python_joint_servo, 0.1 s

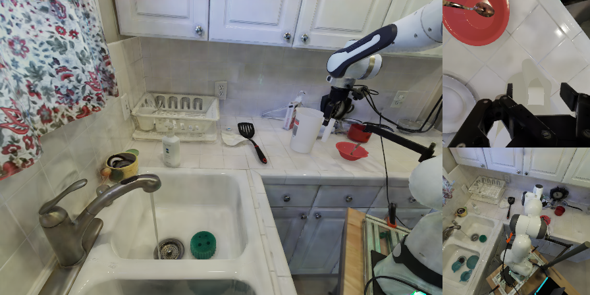R joints -73 15 13 -109 -3 124 -42, 308 -531 183, 1 0 -100, 23 97 1, 70. Camera 312 532 569, 39 -76 -51, -87 -49 6
arm.servo_j([-1.265, 0.254, 0.233, -1.905, -0.058, 2.171, -0.741])
arm.gripper.move(0.070)

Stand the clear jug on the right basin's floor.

arm.servo_j([-1.257, 0.272, 0.230, -1.885, -0.076, 2.164, -0.718])
